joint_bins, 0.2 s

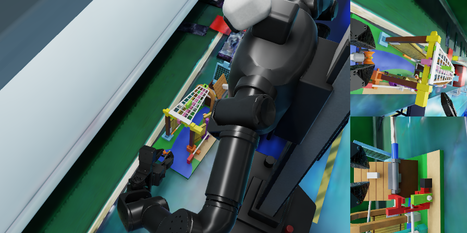R joints 20 -62 83 -133 163 22 87, 125 -185 150, 82 -10 -56, 12 99 1, 20. L joints 35 74 -9 -104 33 -21 -48, 239 212 140, 7 -88 -47, -99 -11 6, 24. Camera -68 731 1265, 26 -50 -83, -89 -46 0

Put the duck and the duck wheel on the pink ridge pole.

128 128 128 128 128 128 128 56 106 124 119 122 119 139 116 33
